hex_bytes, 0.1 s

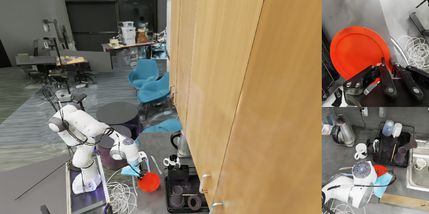R -151 1109 855, 17 98 -5, -94 18 28, 14. Camera 1205, 0 51 86, 100 0 0

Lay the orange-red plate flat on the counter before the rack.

803814867800800800FFE
